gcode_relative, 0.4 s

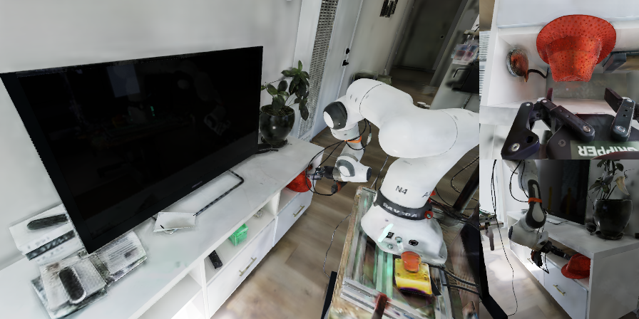R 338 -555 -75, 84 -28 -46, 30 95 -4, 87. Camera 148 678 744, 42 -73 -54, -86 -51 3

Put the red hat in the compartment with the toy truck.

G91 G1 X-6.6 Y1.9 Z2.8 A0.5 B0.7 C0.7 S86.8
